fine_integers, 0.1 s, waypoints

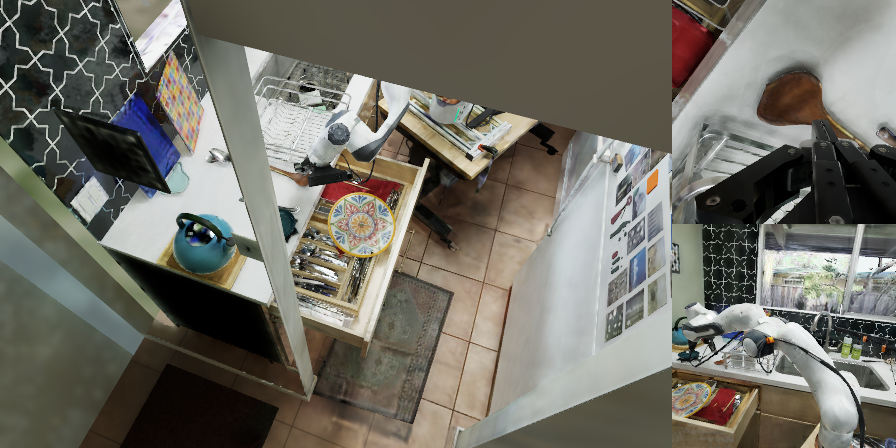R 797 -27 323, 10 -44 -89, 90 -33 27, 0. Camera 1392 833 1693, -34 -39 -86, -75 66 -1
79744,-2735,32282,22456,14823,-2251,49

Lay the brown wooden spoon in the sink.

79990,-3101,30697,22216,14462,-2669,0
